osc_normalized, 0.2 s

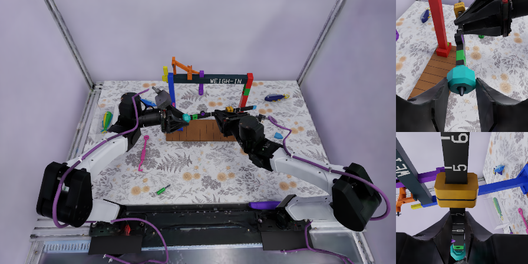R 336 -68 246, 94 28 -22, -24 3 -97, 16. L 304 59 257, 25 -97 -8, -97 -25 -1, 33. Camera -199 42 899, 57 -4 -82, -3 -100 2

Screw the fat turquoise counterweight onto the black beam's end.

[0.001, -0.002, -0.002, 0.000, 0.000, 0.000, 1.00, 0.000, -0.001, -0.002, 0.068, -0.218, -0.011, 1.00]
